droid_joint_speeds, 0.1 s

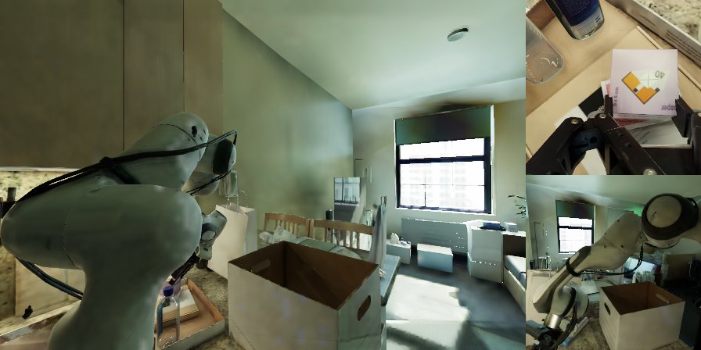R joints 26 50 19 -99 36 141 74, 409 518 100, -37 46 -81, 87 47 -13, 56. Camera -105 -336 541, 80 59 1, 59 -80 -1

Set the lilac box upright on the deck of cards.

[-0.01, 0.00, 0.01, 0.00, -0.01, 0.00, 0.00, 0.12]
